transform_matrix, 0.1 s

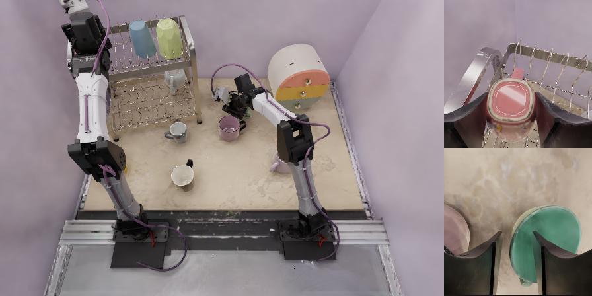R 524 -53 50, 39 43 -82, 91 -30 27, 36. L 538 450 416, 82 54 -19, 55 -84 -1, 55. Camera -169 15 954, 49 -1 -87, 0 -100 1
right matrix: 0.131 0.913 0.385 0.524 0.851 -0.303 0.429 -0.053 0.508 0.272 -0.817 0.050; gripper: 0.036
left matrix: 0.164 0.545 0.822 0.538 0.098 -0.838 0.536 0.450 0.982 -0.007 -0.191 0.416; gripper: 0.055

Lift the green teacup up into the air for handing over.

right matrix: 0.150 0.916 0.371 0.519 0.853 -0.310 0.420 -0.052 0.500 0.253 -0.828 0.029; gripper: 0.035
left matrix: 0.181 0.546 0.818 0.536 0.116 -0.838 0.534 0.453 0.977 -0.001 -0.215 0.408; gripper: 0.014
